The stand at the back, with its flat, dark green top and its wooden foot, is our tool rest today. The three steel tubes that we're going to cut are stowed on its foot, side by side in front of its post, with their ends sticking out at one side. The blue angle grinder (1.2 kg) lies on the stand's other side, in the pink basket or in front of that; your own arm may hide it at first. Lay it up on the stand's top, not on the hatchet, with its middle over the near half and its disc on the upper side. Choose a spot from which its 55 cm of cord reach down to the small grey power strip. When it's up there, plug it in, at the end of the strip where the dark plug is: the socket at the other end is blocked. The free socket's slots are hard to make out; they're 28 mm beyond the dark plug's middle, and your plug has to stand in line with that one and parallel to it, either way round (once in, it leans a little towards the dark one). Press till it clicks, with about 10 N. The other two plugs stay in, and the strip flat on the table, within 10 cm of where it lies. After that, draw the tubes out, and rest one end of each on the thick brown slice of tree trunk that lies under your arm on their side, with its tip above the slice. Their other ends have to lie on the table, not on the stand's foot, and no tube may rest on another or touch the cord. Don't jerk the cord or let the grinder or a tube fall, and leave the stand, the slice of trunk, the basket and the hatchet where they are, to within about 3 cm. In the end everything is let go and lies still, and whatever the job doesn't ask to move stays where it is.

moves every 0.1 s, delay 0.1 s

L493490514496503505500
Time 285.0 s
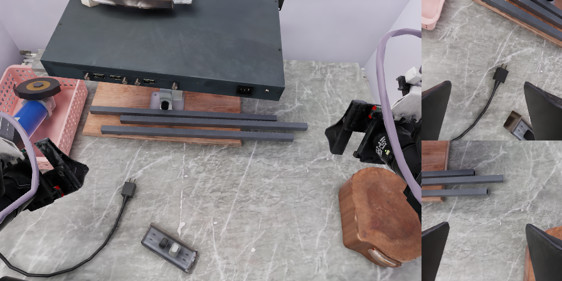C559 R579620326495548588599513498089 L438637307506558581589460522088

L486480529493506510500
L478473538492509513500
L476467540494512514500
L481472527498513511500
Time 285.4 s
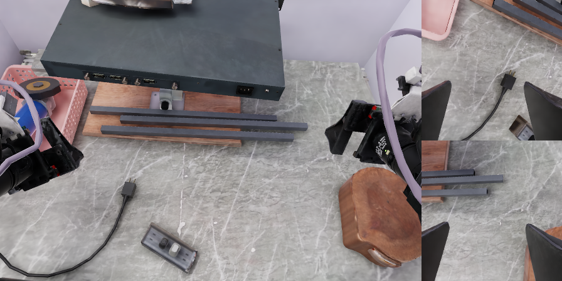C559 R579620326495548588599513498089 L433635316502568573592469526088

L479474521499513511500
L475478521499513511500
L476482520498511510500
L472486520499511510500
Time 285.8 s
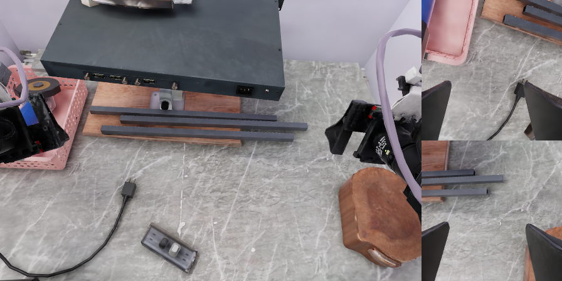C559 R579620326495548588599513498089 L425631324501572570596479520088

L469487518499511510500
L468487517500511509500
L464488518501510509500
L466489518501511509500
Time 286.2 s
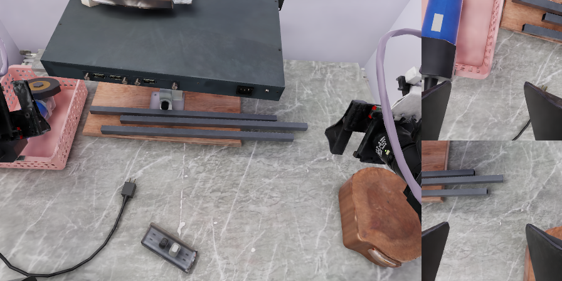C559 R579620326495548588599513498089 L414630329499575567598487516088

L467489517502511508500
L477488514502510507500
L482488513503509506500
L485487512503509505500
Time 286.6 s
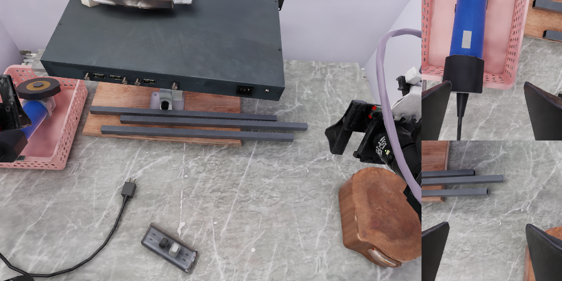C559 R579620326495548588599513498089 L403631333498576565599492512088

L485487512503508505500
L485488511503506504500
L488489509502506504500
L491488509503506503500
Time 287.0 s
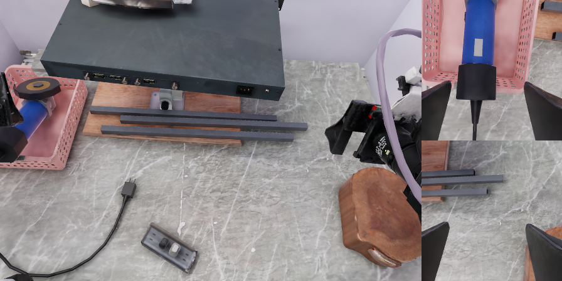C559 R579620326495548588599513498089 L399631335498576565600495508088

L491487508503505503500
L492488508503505503500
L492487508503504503500
L493488508503504503500
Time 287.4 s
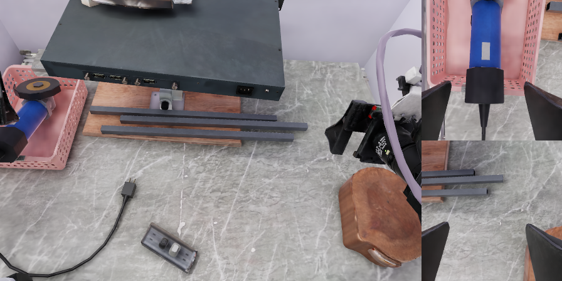C559 R579620326495548588599513498089 L396632337498576564600497506088

L495488506503504502500
L498488505503504502500
L499487505503504501500
L500487505503503501500
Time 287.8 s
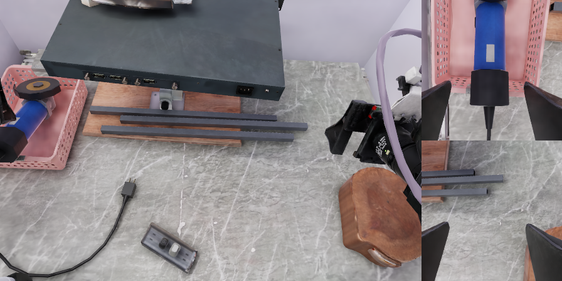C559 R579620326495548588599513498089 L394632337498577564600498505088

L500487505503503501500
L500490504503502501500
L500494502
hold
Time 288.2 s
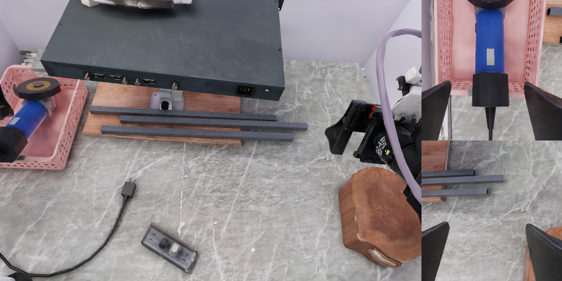C559 R579620326495548588599513498089 L394629338499575566600499503088

hold
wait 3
L500514506496499500500
L500528511492499500500
L499535514490499500500
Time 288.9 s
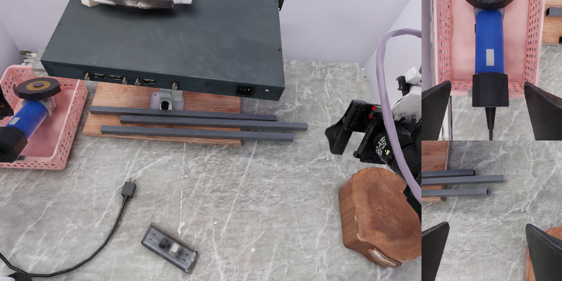C559 R579620326495548588599513498089 L394630339500576566600498502088

L498541517488498500500
L498539519489497501500
L496532518491497502500
L497532519493496503500
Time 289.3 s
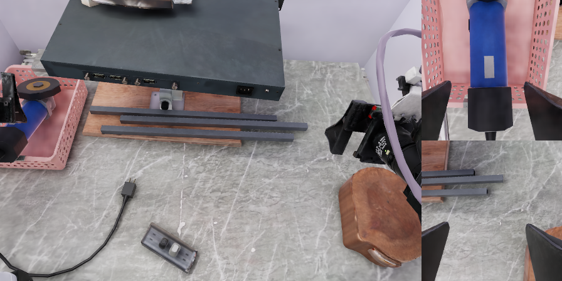C559 R579620326495548588599513498089 L394642343502584555600497501088

L497529518495496503500
L497525518497496503500
L497516515499496502500
L496512514500496502500
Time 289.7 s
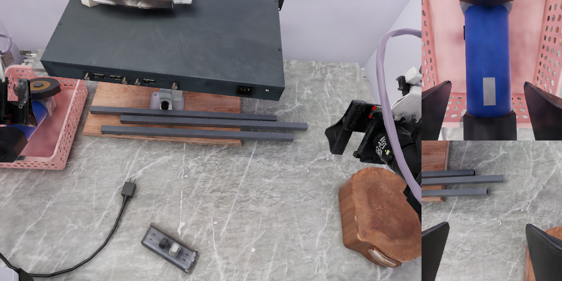C559 R579620326495548588599513498089 L394652347502588548600497502088

L497510513502496502500
L498511514502497502500
L499513512501497502500
L500514510500497502500
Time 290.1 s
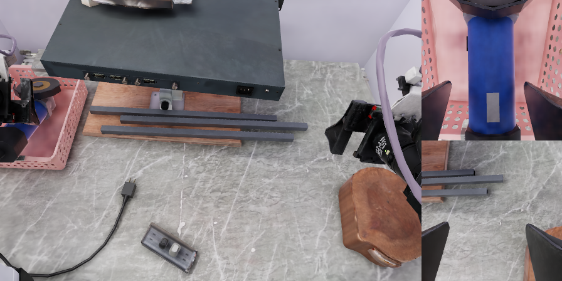C559 R579620326495548588599513498089 L393655350501587549600498503088

L500513508500497502500
L500512507500497501500
L500512507500497501500
L501513506499497501500
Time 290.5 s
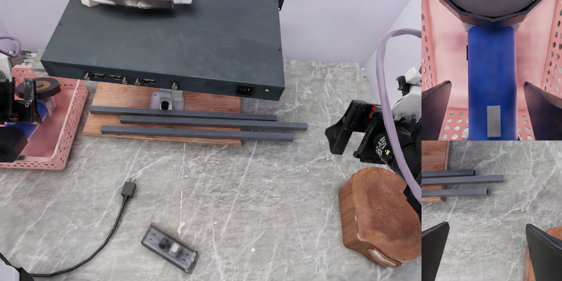C559 R579620326495548588599513498089 L393657352500587549600498503088

L501511504499497501460
L502508503499497501460
L502506502500497501460
L497505501500497502460
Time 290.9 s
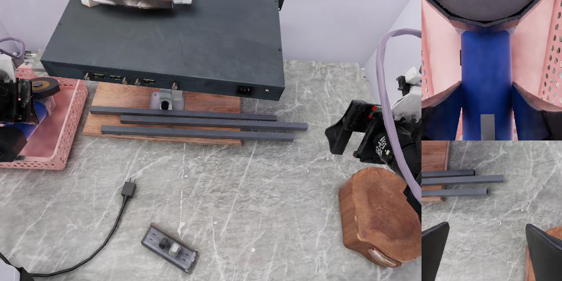C559 R579620326495548588599513498089 L394659353501587549600497502056

L497505501500497502460
L497505501500497502460
L498505501500497502490
L498505501500497502490
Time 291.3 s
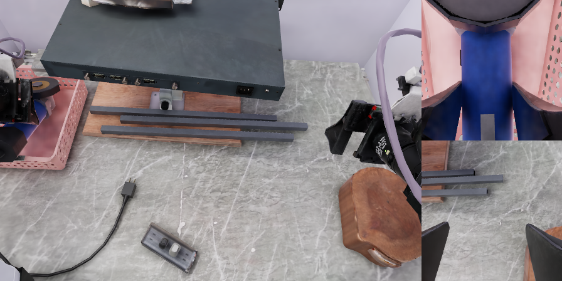C559 R579620326495548588599513498089 L394659353501587549600497502056

L498505500500497502490
L498505499
L499504498
L499504496
